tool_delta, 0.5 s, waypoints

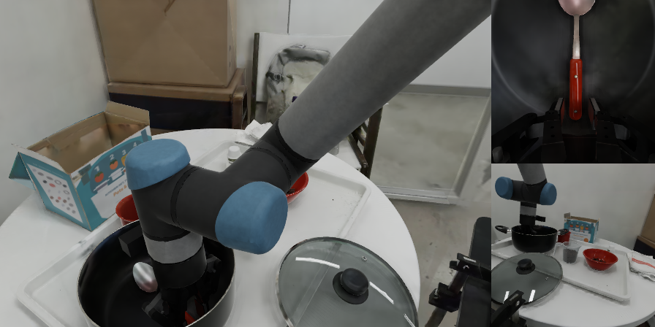R -85 512 333, 7 100 -6, 69 -1 72, 31. Camera 544, 0 55 84, 100 0 0

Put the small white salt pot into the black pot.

R500500412500500500501
